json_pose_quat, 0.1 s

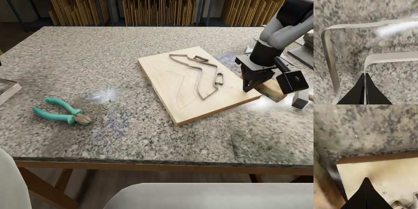R 407 -193 28, 3 0 -100, -26 97 -1, 0. L 407 542 38, 0 0 -100, -96 27 0, 2. Base. Camera 66 59 312, 70 1 -72, 0 -100 -1
{"right": {"position": [0.407, -0.193, 0.028], "rotation": [0.015, -0.129, 0.991, -0.001], "gripper": 0.000}, "left": {"position": [0.407, 0.542, 0.038], "rotation": [0.000, 0.603, -0.798, 0.001], "gripper": 0.002}, "base": [0.000, 0.000, 0.000]}

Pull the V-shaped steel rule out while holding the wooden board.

{"right": {"position": [0.403, -0.192, 0.020], "rotation": [0.004, -0.128, 0.992, 0.001]}, "left": {"position": [0.406, 0.542, 0.027], "rotation": [0.003, 0.602, -0.799, 0.000], "gripper": 0.000}}
